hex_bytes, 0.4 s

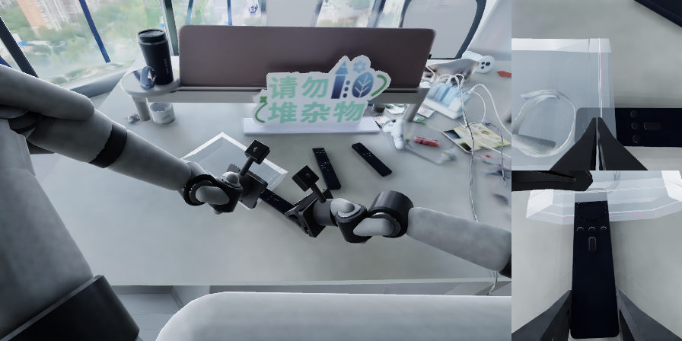R 107 516 372, -55 67 50, 69 2 72, 36. L 19 494 436, 49 64 59, 76 1 -64, 1. Base. Camera 546, 2 71 70, 100 -2 0

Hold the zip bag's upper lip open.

84988D80E7B38057F3FF08008008007F9807804FFF800800800
